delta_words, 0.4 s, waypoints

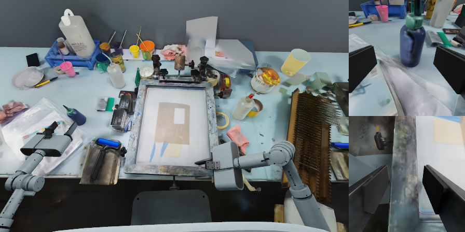R 111 699 136, -61 79 3, 4 0 100, 51. L -525 736 355, 3 42 91, 100 0 -3, 88. Base. Head -2 61. Camera 827, 1 87 49, 100 -1 0

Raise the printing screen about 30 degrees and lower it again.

R left 3 down 2 near 2 tipaway 0 close 20 L tipaway 0 B500500500
